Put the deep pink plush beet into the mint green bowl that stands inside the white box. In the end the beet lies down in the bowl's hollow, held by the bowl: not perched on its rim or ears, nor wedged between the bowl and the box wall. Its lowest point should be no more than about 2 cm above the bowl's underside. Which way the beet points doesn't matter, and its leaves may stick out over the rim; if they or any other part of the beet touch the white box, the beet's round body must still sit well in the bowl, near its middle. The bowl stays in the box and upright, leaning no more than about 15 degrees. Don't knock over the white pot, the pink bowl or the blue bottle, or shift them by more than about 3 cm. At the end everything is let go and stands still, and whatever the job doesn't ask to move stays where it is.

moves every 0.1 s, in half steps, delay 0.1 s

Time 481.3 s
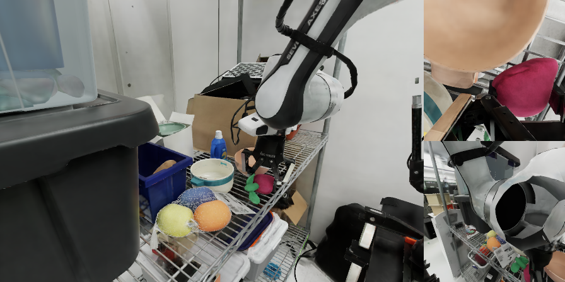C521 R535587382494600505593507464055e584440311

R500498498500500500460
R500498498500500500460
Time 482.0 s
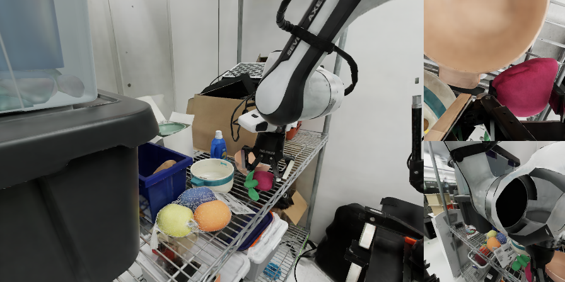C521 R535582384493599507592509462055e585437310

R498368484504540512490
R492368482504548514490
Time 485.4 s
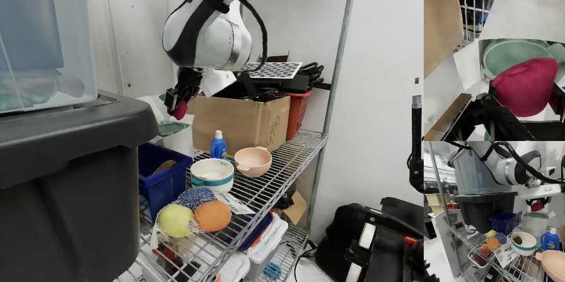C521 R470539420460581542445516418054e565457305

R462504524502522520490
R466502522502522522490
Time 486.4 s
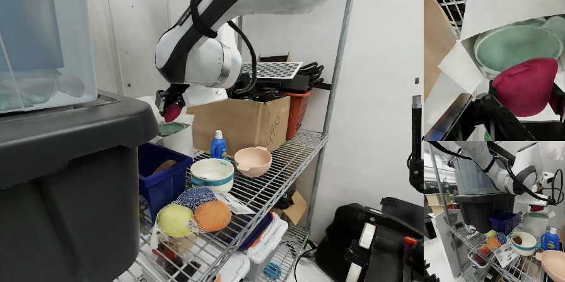C521 R464542424455575548427500431054e562466306

R488494506504504504490
R490494504504502504490
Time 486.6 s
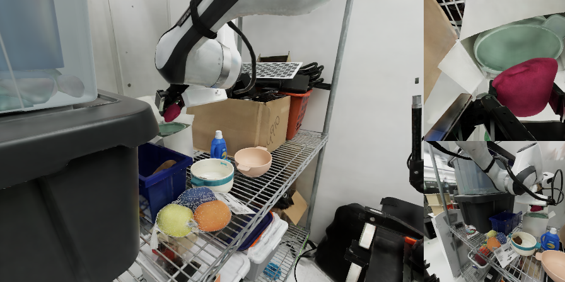C521 R464541424455575548427500432054e562466306

R490498504
R494500504
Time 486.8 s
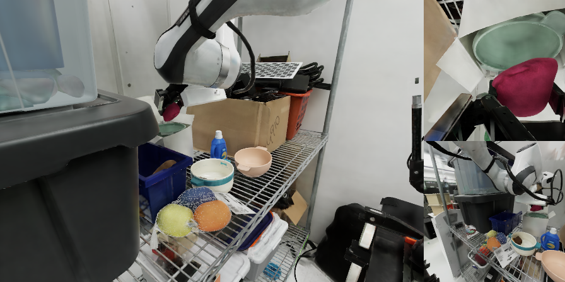C521 R463541424454574549427499432054e562466305

R498500504
hold
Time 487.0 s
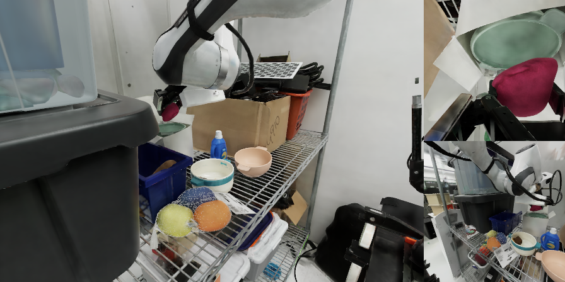C521 R463541424454574550427500432054e561467305

hold
hold
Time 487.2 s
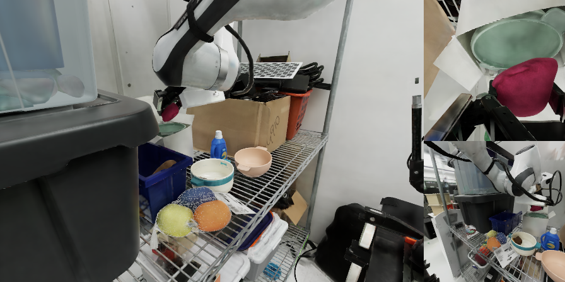C521 R463541424454573550426500432054e561468305

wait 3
R498522502
R494542506
R492558510
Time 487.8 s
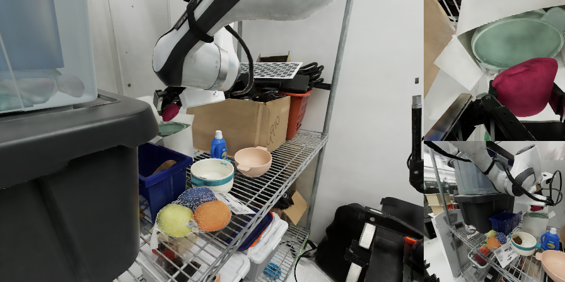C521 R463542424454573550427500432054e561469306

R490562512
R490556514
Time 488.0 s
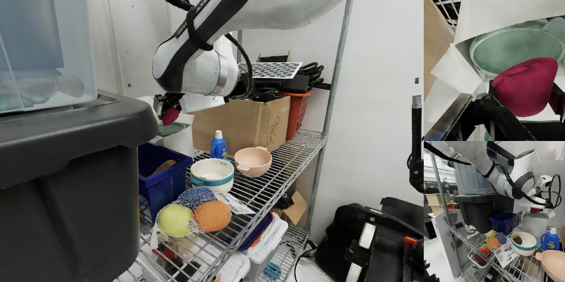C521 R462546424454574550427500432054e561471306

R492540512
R492530512
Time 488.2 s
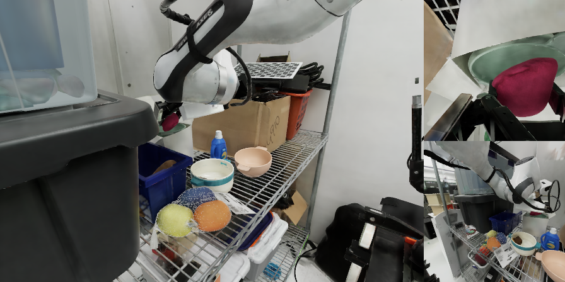C521 R462551425454574550427500432054e561477307

R494522510
R496520510
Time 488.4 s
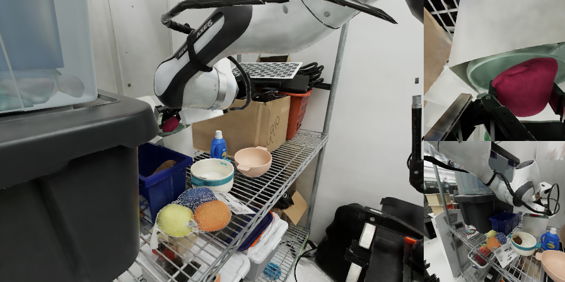C521 R461553425454573550427500432054e561479307

R498520508
R500516508
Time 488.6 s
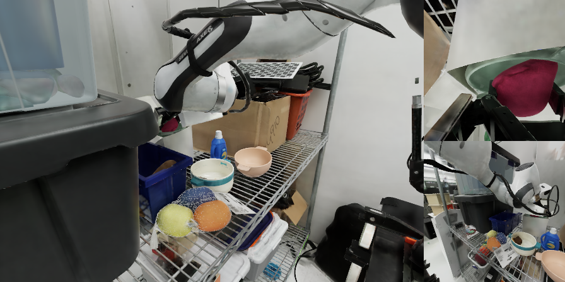C521 R461554425453573550427500432054e561481307

R502518506
R502518506
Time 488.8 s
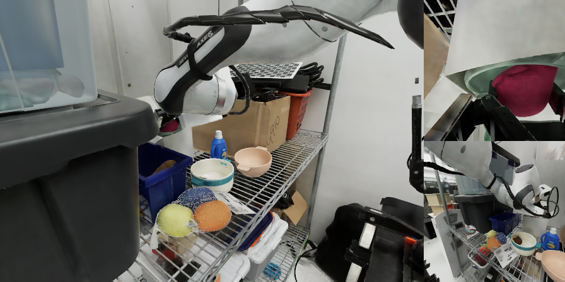C521 R461556426453573550427500432054e561483308

R502514506
R502510506
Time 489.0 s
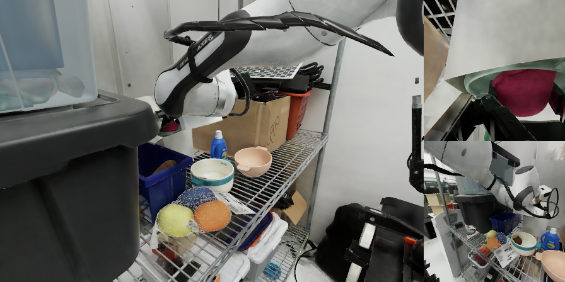C521 R461556426453573550427500432054e562484308

R502506506
R504502506
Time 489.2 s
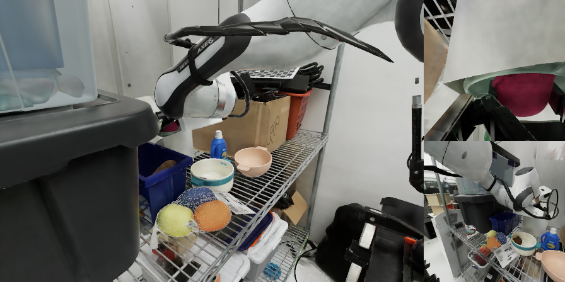C521 R460557426453573550427500432054e562485308

R504502504
R504502504
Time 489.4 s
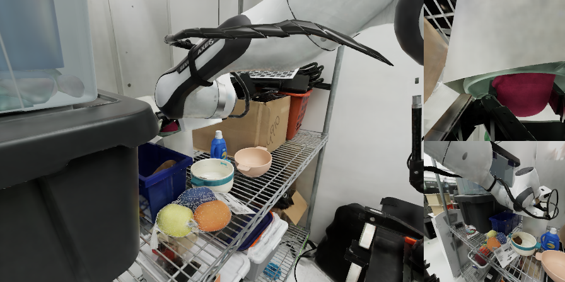C521 R461557426453572551427500432054e562485308

R502504500
hold
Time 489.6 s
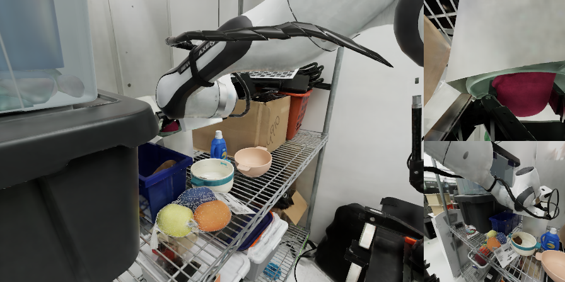C521 R461557427454573550426500432054e562486308

hold
hold
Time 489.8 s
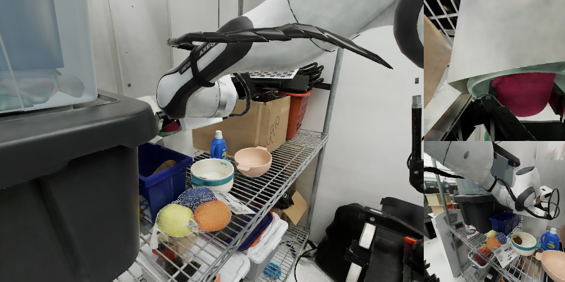C521 R461557427454573550426500432054e562486308

hold
hold
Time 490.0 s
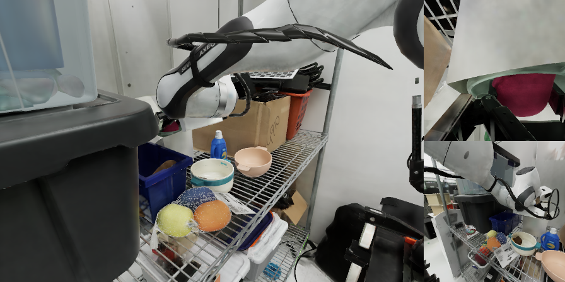C521 R461557426454573550427500432054e562486308

R500500498500500500517
R500498500500500500517
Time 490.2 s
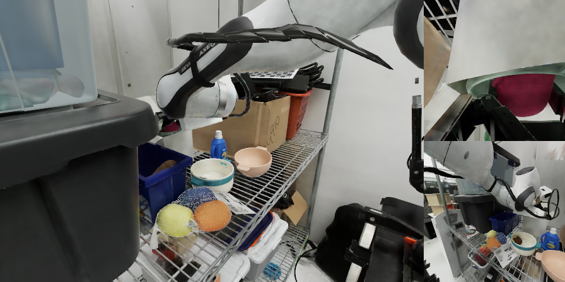C521 R461557426454573550427500432054e562486308

R500498500500500500517
R500498500500500500511
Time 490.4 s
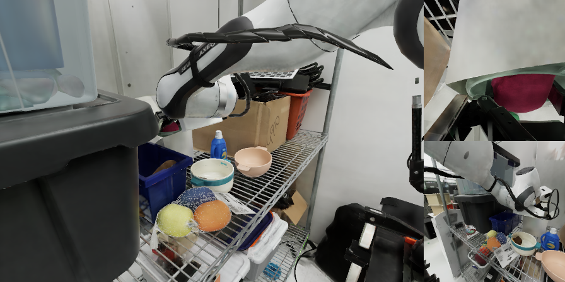C521 R461557426454573550427500432070e562486308

R504478496
R508458492
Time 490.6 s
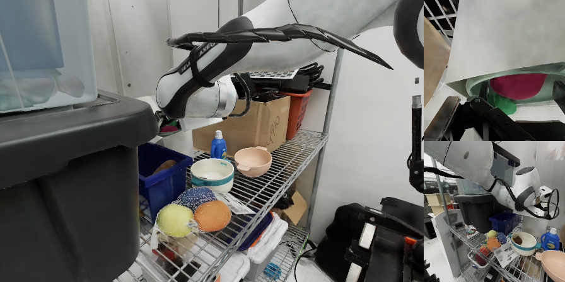C521 R461557426454573550427500432071e562486308

R518420480
R530388468
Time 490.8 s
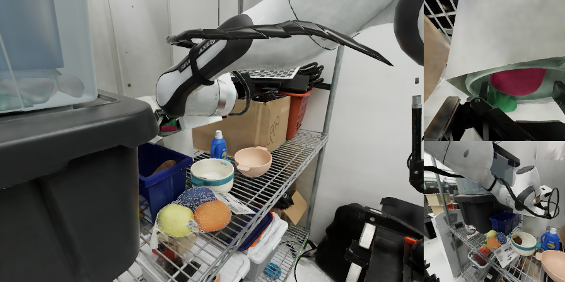C521 R461554427453573550426499433071e562482308

R540382456
R549388442
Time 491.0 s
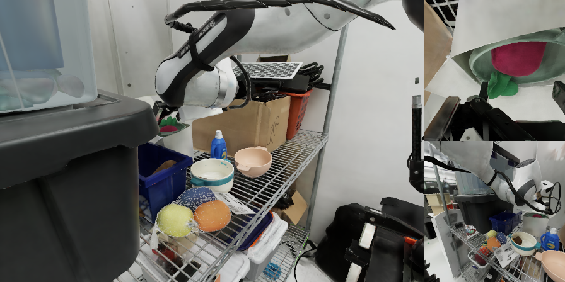C521 R461548427453572551426499433071e562477308

R545426444498498494500
R538464450498498494500
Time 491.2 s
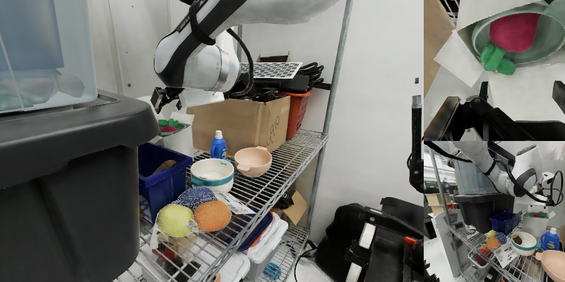C521 R463537425453572551426498433071e562465306

R532492460500498494500
R526506472
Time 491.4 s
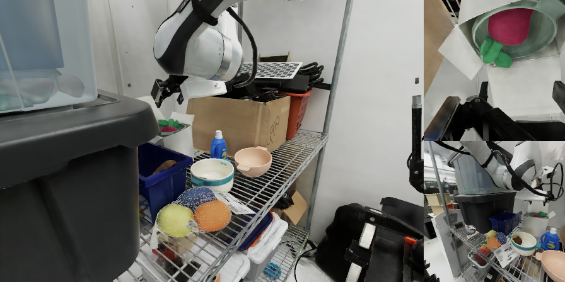C521 R464535423453573550426498433071e563461305

R522506480
R518502484
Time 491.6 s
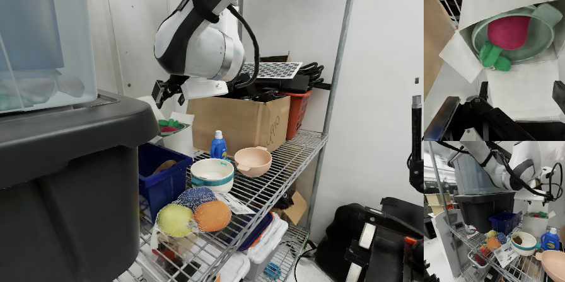C521 R465536422454573550426499433071e563459304

R516502486
R516508486
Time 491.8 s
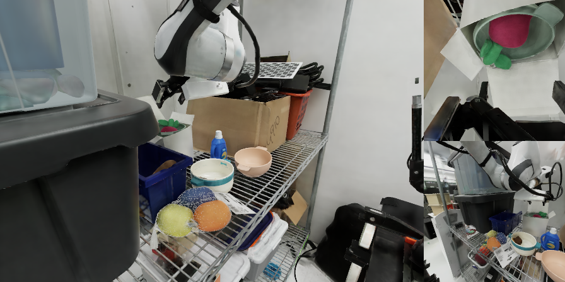C521 R465534421453572551426500432071e563457303

R514514490
R512516494
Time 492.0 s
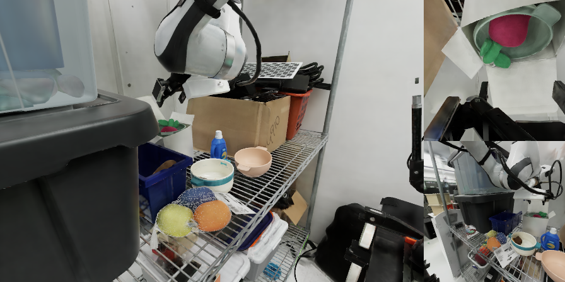C521 R466534420454573551427500432071e563456303

R506514498
R500508500
